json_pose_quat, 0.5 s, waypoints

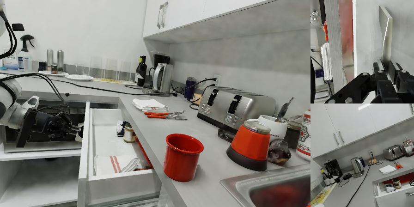R 595 95 -79, 66 -69 -31, -21 23 -95, 15. Camera 124 -399 250, 91 32 -24, 37 -92 16
{"arm": {"position": [0.595, 0.095, -0.079], "rotation": [0.220, -0.298, 0.752, -0.545], "gripper": 0.015}}

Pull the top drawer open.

{"arm": {"position": [0.555, 0.138, -0.083], "rotation": [0.210, -0.302, 0.760, -0.536], "gripper": 0.000}}
